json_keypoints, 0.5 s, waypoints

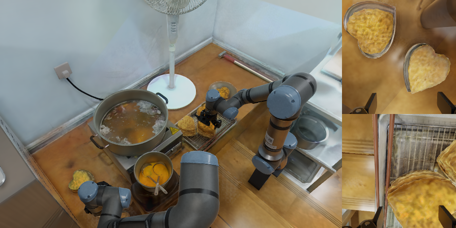R 411 -282 140, -1 -11 -99, 99 10 -2, 80. L 389 529 195, -1 0 -100, -78 -63 0, 87. Camera -78 540 1390, 45 -44 -78, -69 -72 0
{"right": {"points": [411.3, -268.3, 258.8, 361.0, -286.9, 140.4, 460.4, -276.8, 138.8]}, "left": {"points": [390.1, 528.2, 314.6, 348.0, 495.1, 194.7, 431.0, 562.1, 194.5]}}

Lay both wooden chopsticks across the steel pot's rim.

{"right": {"points": [333.3, -227.7, 246.8, 283.2, -228.7, 126.8, 383.4, -226.8, 126.8]}, "left": {"points": [390.1, 528.3, 314.6, 347.7, 494.8, 194.7, 431.2, 562.3, 194.4]}}
